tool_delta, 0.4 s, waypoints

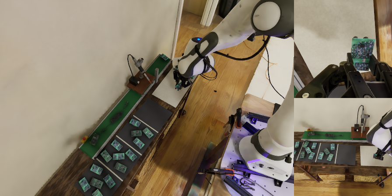R 206 909 631, -13 99 -11, 67 0 -74, 32. Camera 993, 0 86 51, 100 0 0

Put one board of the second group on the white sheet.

R571496486495499476468
